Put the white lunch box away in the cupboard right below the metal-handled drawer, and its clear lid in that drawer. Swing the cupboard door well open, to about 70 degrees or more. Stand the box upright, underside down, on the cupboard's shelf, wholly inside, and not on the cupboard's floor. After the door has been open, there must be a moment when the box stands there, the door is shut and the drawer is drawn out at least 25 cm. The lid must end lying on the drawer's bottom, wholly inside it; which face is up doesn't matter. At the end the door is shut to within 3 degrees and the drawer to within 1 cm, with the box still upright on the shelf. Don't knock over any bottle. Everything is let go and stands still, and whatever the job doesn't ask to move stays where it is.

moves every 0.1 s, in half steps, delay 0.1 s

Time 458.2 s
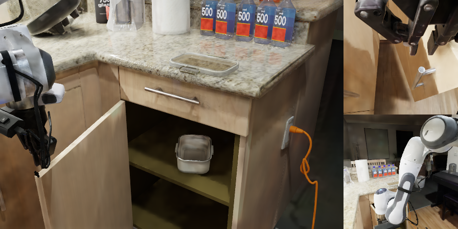C526 R421628441504600505420500560022e440473370

R566512499
R597510488
R623508478
R658506474e566496480
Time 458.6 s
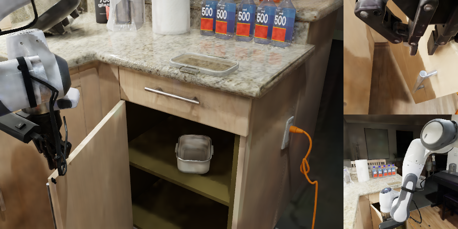C526 R432630440504600505420500561022e445474369

R681502476e578496473
R694498486
R694498499503496499500
R690498519511496493500
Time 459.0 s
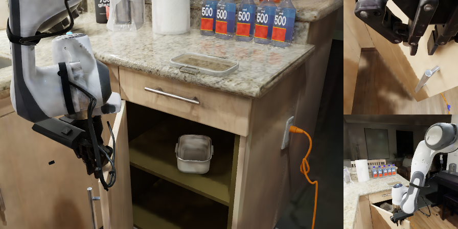C526 R460630435505600506420501560022e456474365

R685500540519496487500
R678506561528496480500
R675514577533494475500
R673520595537494472500
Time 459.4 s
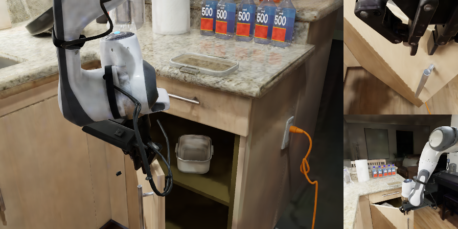C526 R489627439512598518421499561022e464476363

R671524607537496470500
R663526625536496468500
R653526637536496468500
R629528639533496471500
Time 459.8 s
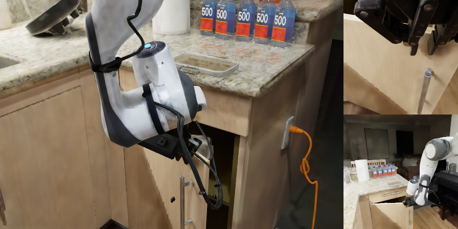C526 R514626450525590536420499561022e465487368

R611528636530496474500
R584528621524496478500
R564526605521496482500
R548522590518496485500
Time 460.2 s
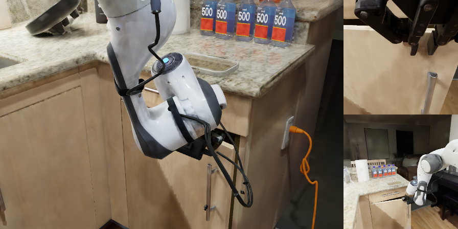C526 R529627464534582546420500560022e466500372

R539520580517498487500
R530516569515498488500
R524516561512498489500
R515516549509498492500
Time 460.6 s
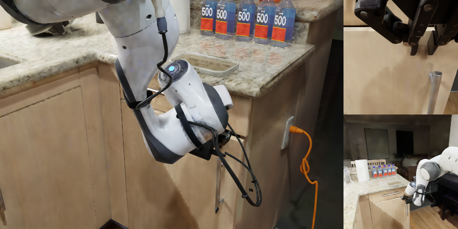C526 R534628470537578550420500559022e466508374

R508514540506498494500
R505514531506498496500
R504512527
R503512522
